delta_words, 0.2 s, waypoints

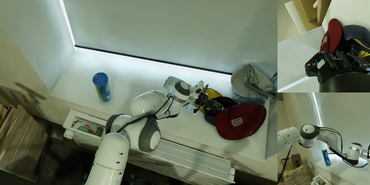R 454 1201 516, 89 26 -38, -8 90 43, 42. Camera 1282, 0 89 46, 100 0 0

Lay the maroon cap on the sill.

R right 19 down 9 near 1 tipaway 1 ccw 2 close 3
